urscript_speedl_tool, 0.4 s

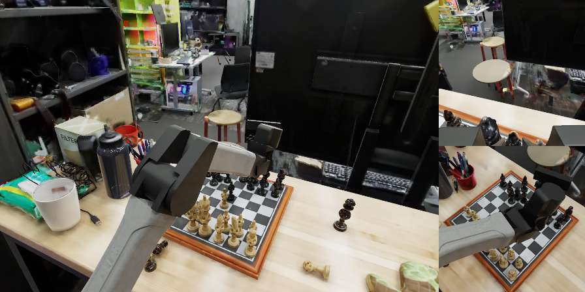R 134 454 714, 11 32 94, 99 2 -13, 22. Camera 566, 1 49 87, 100 -3 0

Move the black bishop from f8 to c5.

speedl(in_tool([-0.024, 0.001, 0.041, 0.00, 0.00, 0.00]), a=5)
rq_move(178)
